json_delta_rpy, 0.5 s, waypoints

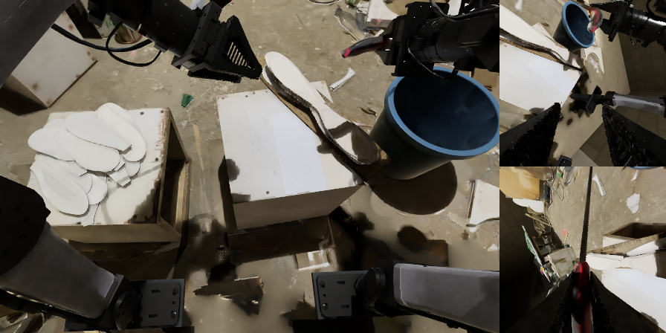R 422 -261 207, 72 15 -68, -69 2 -72, 22. L 317 1 255, -12 -79 -61, -53 -47 71, 60. Camera 43 7 545, 39 -3 -92, -4 -100 2

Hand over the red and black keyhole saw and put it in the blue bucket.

{"right": {"position": {"x": 20.2, "y": -68.4, "z": -5.9}, "rotation": {"roll": 6.7, "pitch": 11.2, "yaw": -14.2}, "grip": 0.00}, "left": {"position": {"x": 1.5, "y": -0.4, "z": -5.0}, "rotation": {"roll": -0.2, "pitch": 1.4, "yaw": -0.3}, "grip": 0.63}}
